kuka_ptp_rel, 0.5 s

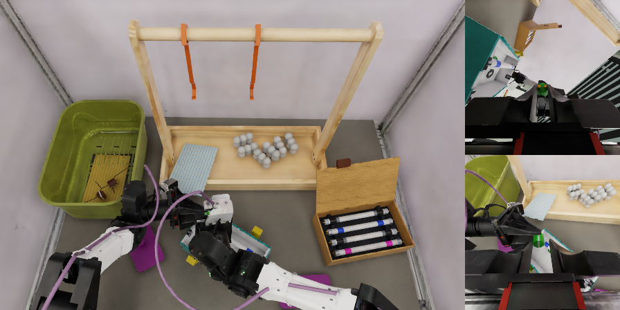R joints 64 96 71 -6 46 31, 302 57 205, 90 22 -38, 18 -97 -14, 38. L joints -10 98 45 30 66 -99, 322 74 189, 20 -97 -16, 52 -3 85, 23. Camera 4 -2 1050, 50 0 -86, 1 -100 1

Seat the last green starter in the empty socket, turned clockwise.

R: PTP_REL {A1 0.06, A2 0.17, A3 0.29, A4 -0.39, A5 0.26, A6 0.10}
R: GRIP(0.0)
L: GRIP(0.0)
